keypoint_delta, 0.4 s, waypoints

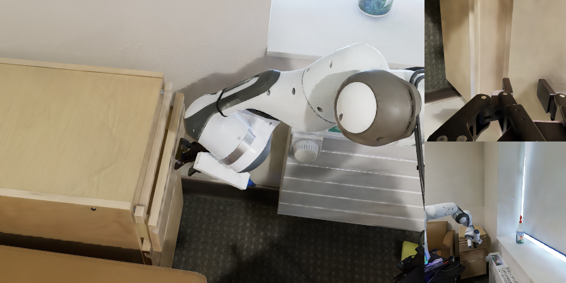R -69 1120 742, -57 82 7, -81 -58 10, 38. Camera 978, 0 80 59, 100 0 0

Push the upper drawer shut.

R462496507497500500492491501
